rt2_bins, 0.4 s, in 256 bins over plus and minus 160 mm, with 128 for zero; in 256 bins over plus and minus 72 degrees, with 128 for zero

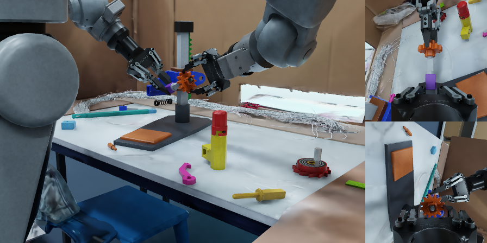R 389 -79 152, 17 92 -34, -18 37 91, 49. L 404 -3 121, 38 -61 -69, -88 -1 -48, 20. Camera -270 -672 272, 71 66 -24, 68 -73 1

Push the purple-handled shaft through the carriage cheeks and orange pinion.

0 123 101 139 128 128 128 235 128 128 127 128 128 128 255
